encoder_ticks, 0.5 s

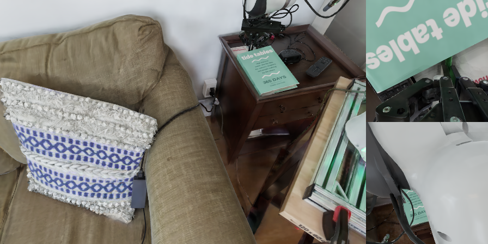R joints -22 43 -7 -116 6 155 35, 486 -289 20, -7 -3 -100, 92 38 -7, 7. Camera 245 542 593, 35 -45 -82, -79 -61 0
1800,2535,1964,728,2114,3817,2445,7

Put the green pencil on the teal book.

1768,2571,1961,817,2112,3765,2418,0
